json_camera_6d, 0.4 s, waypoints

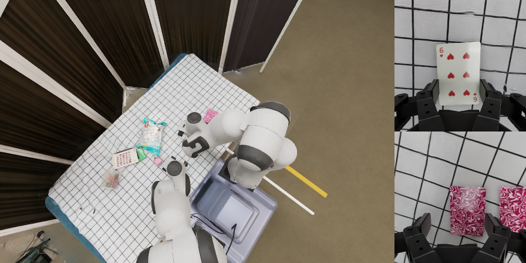R -24 64 1174, -3 39 92, 40 -84 37, 71. L -100 252 1133, 0 27 96, 59 -78 22, 52. Camera 1190, 0 -28 -96
{"right": {"position": [-0.024, 0.064, 1.174], "rotation": [-0.917, -0.377, 0.132, 0.399, -0.839, 0.371], "gripper": 0.071}, "left": {"position": [-0.100, 0.252, 1.133], "rotation": [-0.805, -0.571, 0.161, 0.593, -0.775, 0.218], "gripper": 0.052}}

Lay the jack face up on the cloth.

{"right": {"position": [-0.017, 0.058, 1.183], "rotation": [-0.923, -0.371, 0.107, 0.386, -0.884, 0.264], "gripper": 0.071}, "left": {"position": [-0.101, 0.257, 1.146], "rotation": [-0.805, -0.570, 0.162, 0.593, -0.773, 0.227], "gripper": 0.045}}
